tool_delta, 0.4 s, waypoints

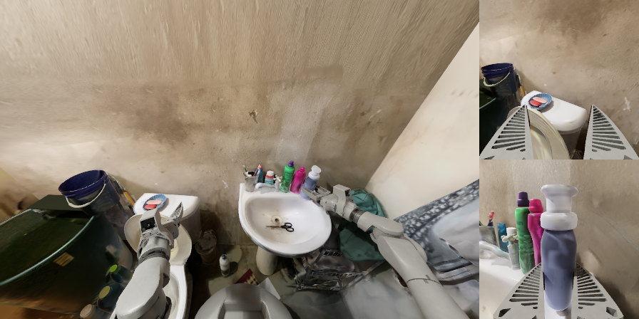R 393 551 555, -36 25 90, 93 0 37, 59. L -307 476 348, -40 34 85, 91 0 42, 119. Base. Camera 619, 0 54 84, 100 0 0

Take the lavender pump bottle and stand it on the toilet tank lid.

R506502472500500499494 L499532488487501505500 B500500500
